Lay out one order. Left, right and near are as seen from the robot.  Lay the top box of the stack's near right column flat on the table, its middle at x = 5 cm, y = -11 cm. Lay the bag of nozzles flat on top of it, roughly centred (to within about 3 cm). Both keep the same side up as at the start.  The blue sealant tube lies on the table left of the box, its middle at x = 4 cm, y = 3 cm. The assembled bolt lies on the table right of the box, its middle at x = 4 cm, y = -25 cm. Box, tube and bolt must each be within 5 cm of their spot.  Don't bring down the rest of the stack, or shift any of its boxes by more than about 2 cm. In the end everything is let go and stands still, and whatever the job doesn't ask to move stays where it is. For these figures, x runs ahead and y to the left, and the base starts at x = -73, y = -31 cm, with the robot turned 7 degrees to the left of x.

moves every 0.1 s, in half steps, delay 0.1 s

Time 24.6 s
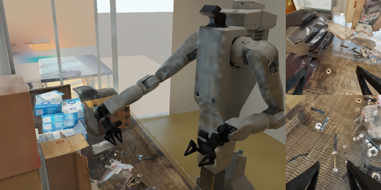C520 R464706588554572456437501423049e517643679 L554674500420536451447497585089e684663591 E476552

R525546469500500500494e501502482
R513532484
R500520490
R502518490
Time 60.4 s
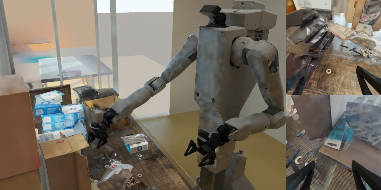C520 R424708587459552425413501549069e530650691 L554674500421536451447497584089e684663591 E476552

R496488497
R498494502
R498492500
R500494500
R498494502
R498496502
R500496502
R500494500
R500496500
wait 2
R492504487
R486514474
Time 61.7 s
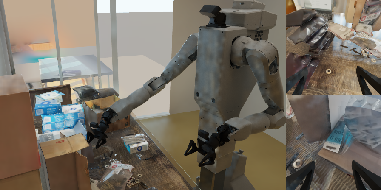C520 R423707586458552425413501549069e529650687 L554674500421536451447497584089e684663591 E476552

R479524454
R478526436
R479518440
R481508451
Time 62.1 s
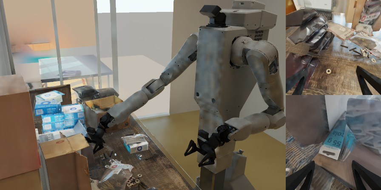C520 R419713579458552426413501549069e526651679 L554674500421536451447497584089e684663591 E476552

R483502463
R482502473
R490498484498500500495
R498496490498500500495
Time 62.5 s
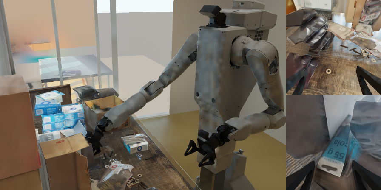C520 R415715573458552425413501550068e524651671 L554674500421536451447497584089e684663591 E476552

R503496494500500500490
R505498495500500500490
R503498496500500500490
R502498498500500500490
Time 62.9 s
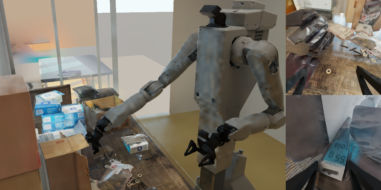C520 R415714572458551425413501549055e523651670 L554674500421536451447497584089e684663591 E476552

R502498498500500500490
R502498498500500500490
R500498500500500500490
R500496500500500500495
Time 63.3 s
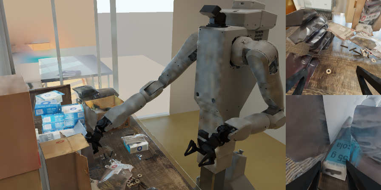C520 R415715572458551425413501549045e524651670 L554674500421536451447497584089e684663591 E476552

R500496498500500500495
R505488507500500500495
R510482516500500500505
R521480532
